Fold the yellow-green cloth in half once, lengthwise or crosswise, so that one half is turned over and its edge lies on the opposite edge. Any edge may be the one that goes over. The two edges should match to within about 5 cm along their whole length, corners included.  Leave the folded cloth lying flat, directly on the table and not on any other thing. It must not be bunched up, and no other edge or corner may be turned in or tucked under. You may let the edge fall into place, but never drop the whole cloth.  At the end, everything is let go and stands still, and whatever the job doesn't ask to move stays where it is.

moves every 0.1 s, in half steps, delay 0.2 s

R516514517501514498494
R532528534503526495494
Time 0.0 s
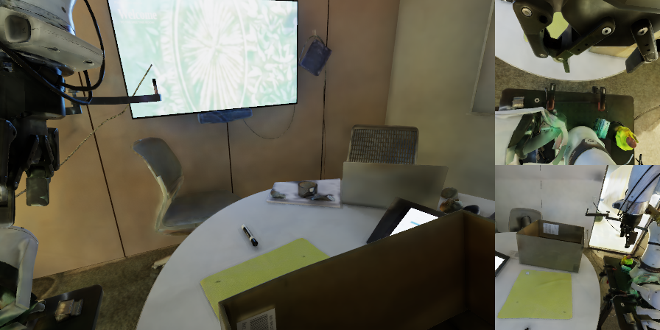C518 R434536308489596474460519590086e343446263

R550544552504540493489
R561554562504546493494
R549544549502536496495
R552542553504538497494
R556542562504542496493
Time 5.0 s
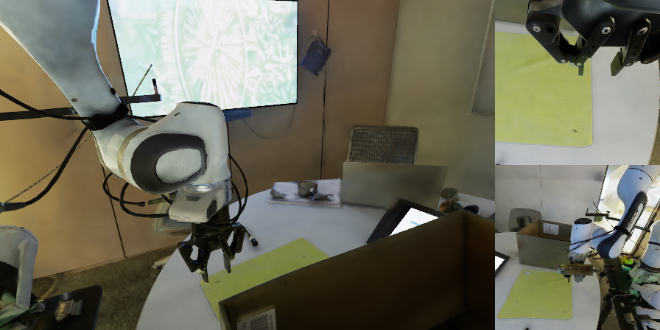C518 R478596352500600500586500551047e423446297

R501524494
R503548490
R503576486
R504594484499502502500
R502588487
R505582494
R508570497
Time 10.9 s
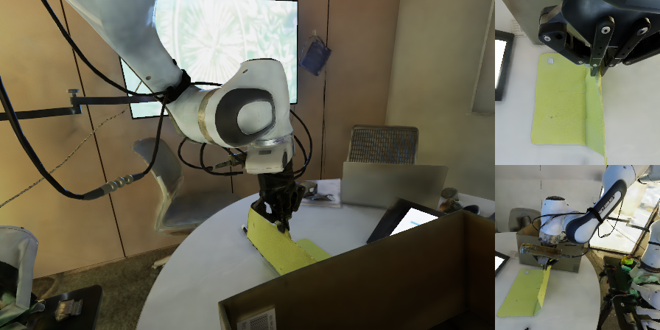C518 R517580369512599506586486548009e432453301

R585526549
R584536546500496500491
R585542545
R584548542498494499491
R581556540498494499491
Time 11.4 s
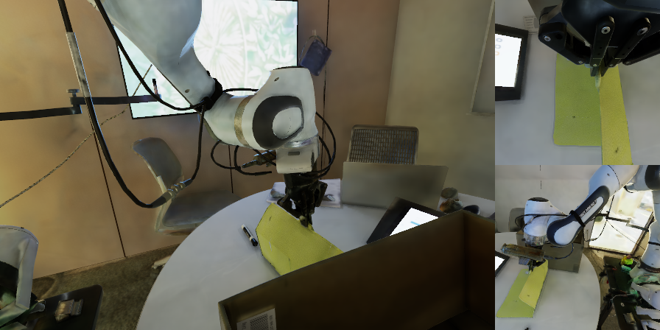C518 R531584378514599509586483547009e441464307

R577562538498494499491
R573566537498494499491
R568572534498496499491
R563572531
R555568525498496499491
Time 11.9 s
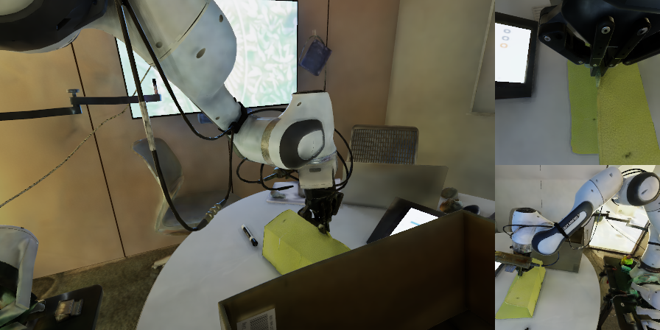C518 R544595385517598510586480548009e449479312

R546556521
R530556513496496503491
R518556504496496504491
R515548501496496504491
R515532501496496503491
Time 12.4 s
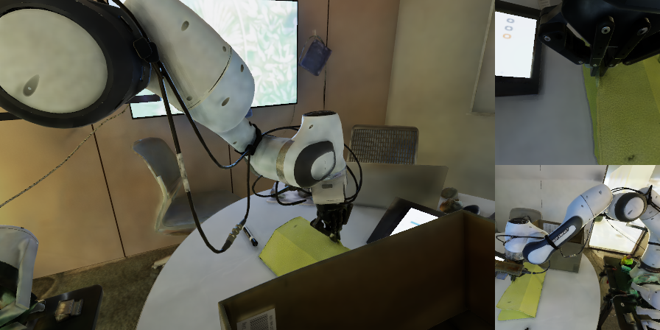C518 R552605390519597512585477547009e453494316

R518520500496496503491
R516512499496496503491
R514512498496496503491
R513512497496496503491
R513512497496496503491
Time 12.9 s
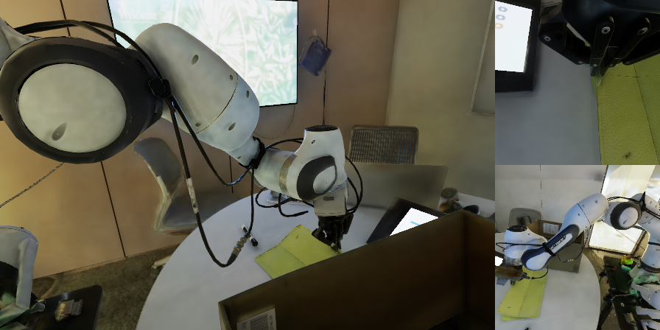C518 R554612391519597511585478547009e455501318

R509506496496496504491
R507502495496496504491
R505498494496496503491
R505496494
R504494493
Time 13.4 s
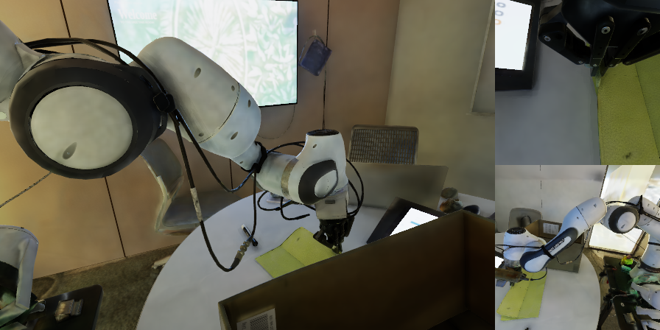C518 R555614391519597511585478548009e455505319

R505494494
R504496493
R503498495
hold
hold
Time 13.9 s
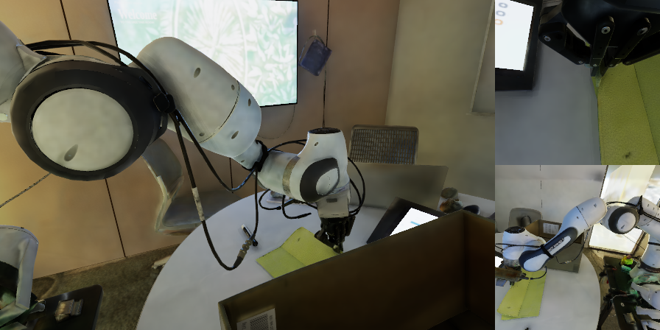C518 R555614391519598510584479549009e455505319

hold
hold
hold
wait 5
R499498502501500503530
R499498502501500503530
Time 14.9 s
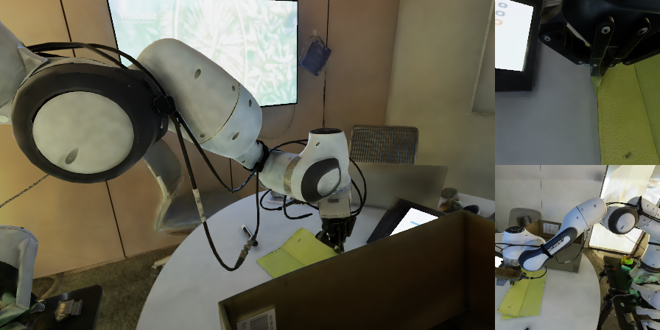C518 R556614390518598510584479549009e455506319

R499498502502500501529
R498500504502500501520
R498500504502500501511
hold
hold
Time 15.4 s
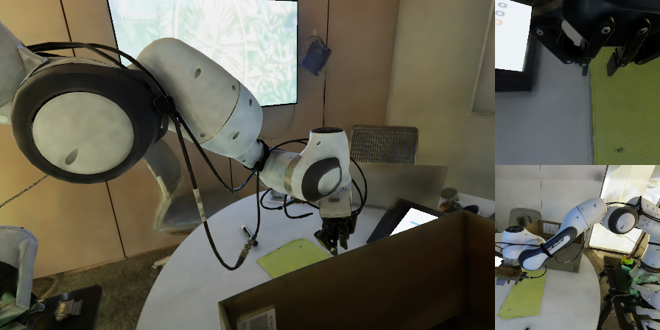C518 R556614390518598510584480550037e455506318

hold
hold
hold
hold
hold
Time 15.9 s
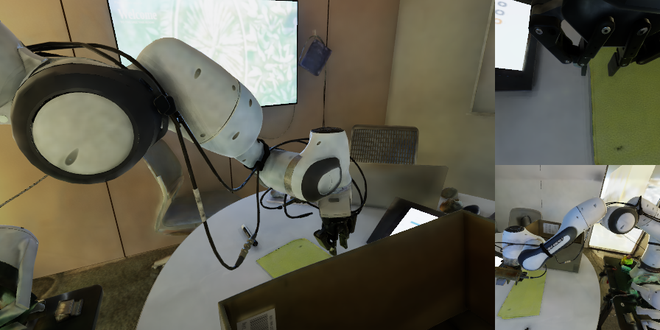C518 R555614390517598510585480549039e455506318

hold
R491476496500500500515
R482450491500500500515
R465416480500500500529
R446386469499500502521
R424374455496500504523
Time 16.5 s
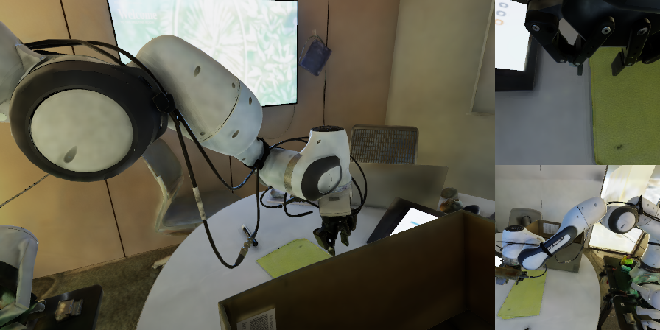C518 R555612391517598511584480549052e455503318

R407370445494502508518
R394378436493502510515
R385386429492502512507
R392404430490502511509
R402418433491502509500
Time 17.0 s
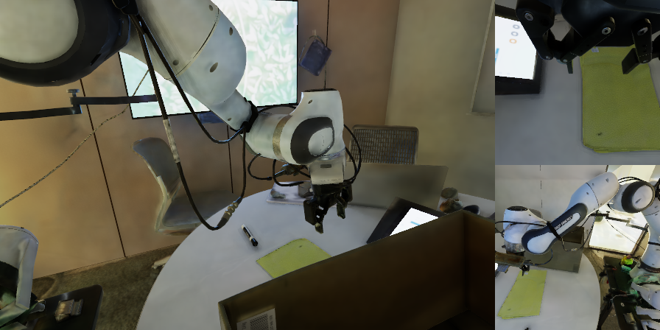C518 R547591388515598511584482550081e450482314

R427448445492502507500
R447472458493504505500
R463490466496504504500
R473498473
R480498477
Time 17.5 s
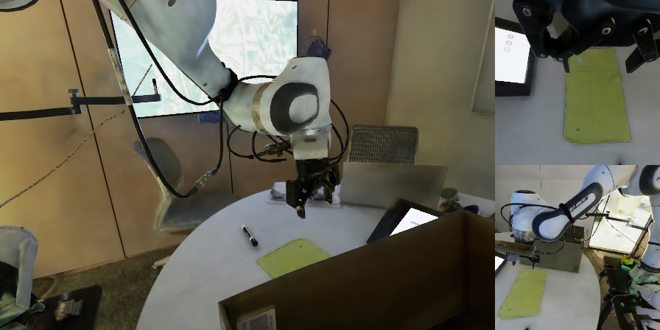C518 R536579382511599508585486551086e443467309

R483494480
R487492485
R489490490
R494494495
hold
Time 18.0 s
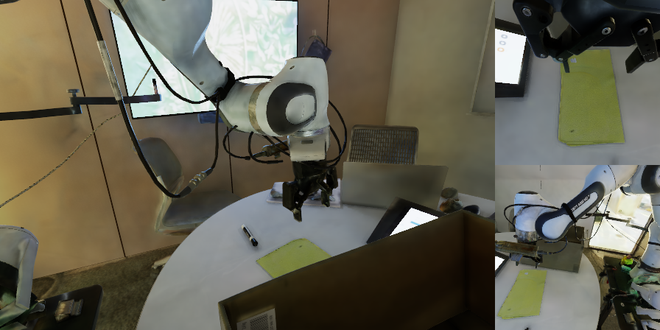C518 R534579379510599506585488551086e442465308

hold
R504504502
R505504503
R505502503
R505502503
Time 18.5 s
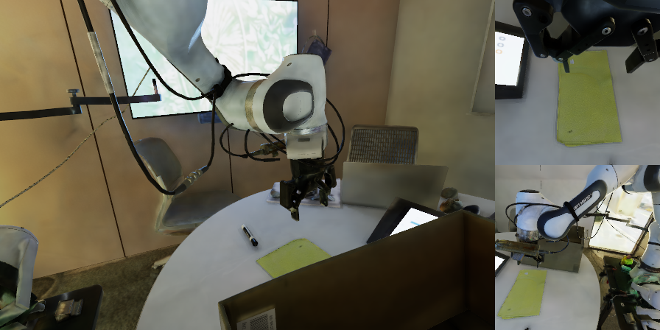C518 R533578378510599506586489550086e441464308

R505502503
R505502503
R505502503
R505502503
R505502503
R505502503
R505502503
R505502503
R505502503
R504502502
R504502502
R503502504
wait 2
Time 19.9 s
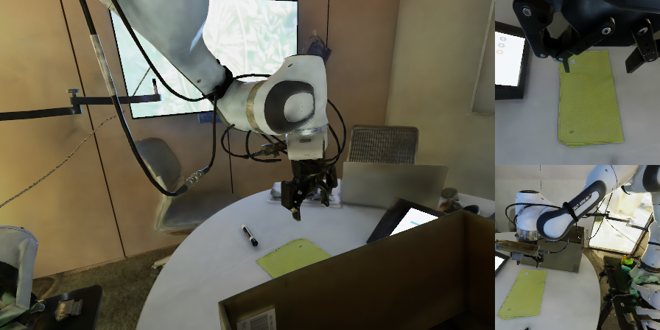C518 R533579378510599506586488549086e441464308

done
